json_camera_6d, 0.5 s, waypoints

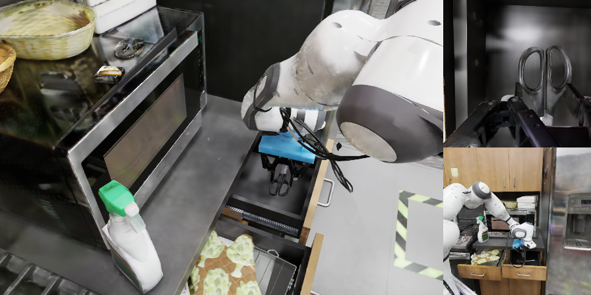R 171 94 1005, -4 83 56, -93 -23 28, 50. Camera 694, 0 -71 -70
{"arm": {"position": [0.171, 0.094, 1.005], "rotation": [-0.356, 0.511, -0.782, -0.934, -0.227, 0.277], "gripper": 0.050}}

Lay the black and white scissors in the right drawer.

{"arm": {"position": [0.162, 0.126, 1.051], "rotation": [-0.377, 0.509, -0.774, -0.924, -0.266, 0.276], "gripper": 0.011}}
